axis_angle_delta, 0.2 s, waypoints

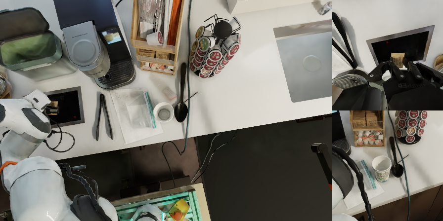R 593 319 82, 18 1 -98, 24 97 6, 40. Camera 355 -159 1028, 13 -3 -99, -20 -98 0

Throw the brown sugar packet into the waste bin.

position: 2.0 2.4 -1.2; rotation: -0.31 0.37 -0.88 1.7; gripper: 0.1
